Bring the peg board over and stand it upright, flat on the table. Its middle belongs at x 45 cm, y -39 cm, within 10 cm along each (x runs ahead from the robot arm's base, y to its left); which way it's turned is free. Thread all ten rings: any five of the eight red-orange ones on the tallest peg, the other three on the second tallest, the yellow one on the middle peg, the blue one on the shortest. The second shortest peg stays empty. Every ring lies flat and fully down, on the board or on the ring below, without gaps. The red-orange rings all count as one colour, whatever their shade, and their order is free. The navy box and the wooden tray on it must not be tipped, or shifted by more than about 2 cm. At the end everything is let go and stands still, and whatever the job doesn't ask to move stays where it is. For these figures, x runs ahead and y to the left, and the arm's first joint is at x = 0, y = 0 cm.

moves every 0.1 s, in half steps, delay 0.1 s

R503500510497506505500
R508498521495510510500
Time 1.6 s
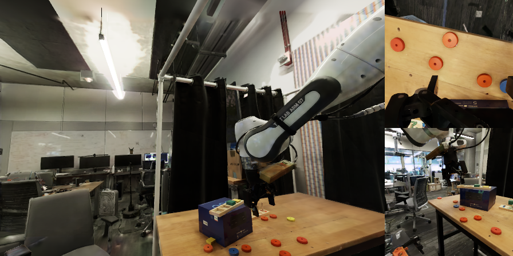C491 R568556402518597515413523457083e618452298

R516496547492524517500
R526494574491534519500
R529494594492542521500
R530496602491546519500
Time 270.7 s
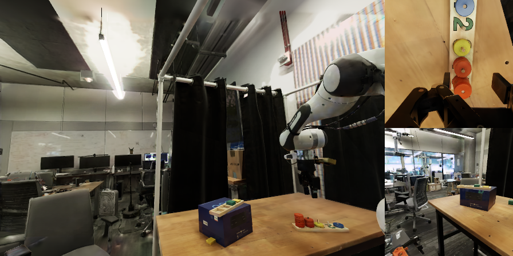C491 R644559450500600499487499401053e620454339

done
